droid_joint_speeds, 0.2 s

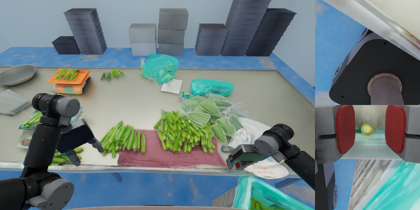R joints -82 74 -120 99 16 -94 -149, 373 -437 27, 7 0 -100, -3 -100 0, 31. L joints -116 -107 103 -94 11 123 -47, 384 376 136, -1 0 -100, 53 -85 -1, 106. Torso joints 206. Base. Head 0 47. Camera 77 2 864, 69 1 -73, 1 -100 -1

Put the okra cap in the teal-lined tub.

[0.00, 0.00, 0.00, 0.00, 0.00, 0.00, 0.00, 0.71, 0.00, 0.00, 0.00, 0.00, 0.00, 0.00, 0.00, 0.00, 0.000, 0.000, 0.000, 0.00, 0.00, 0.00]
